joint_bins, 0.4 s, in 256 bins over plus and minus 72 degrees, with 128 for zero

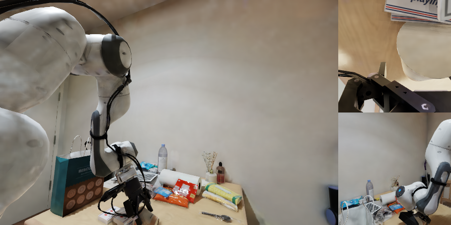R joints 12 31 1 -125 -52 132 146, 497 6 51, -1 -59 -80, 100 4 -4, 88. Camera -32 -297 450, 92 38 8, 38 -93 3

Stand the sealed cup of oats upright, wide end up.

129 128 127 128 128 128 128 243
